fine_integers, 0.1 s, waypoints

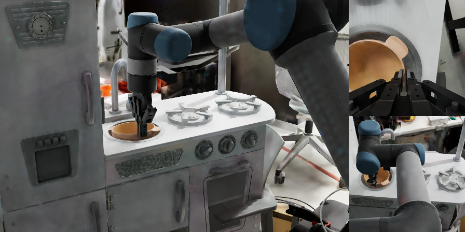R 757 0 289, -1 5 -100, -94 34 3, 5. Camera -196 916 835, 63 -69 -36, -74 -67 0
75693,8,28945,-17966,25501,740,455

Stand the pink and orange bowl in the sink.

75713,-6,28843,-17987,25535,839,1249
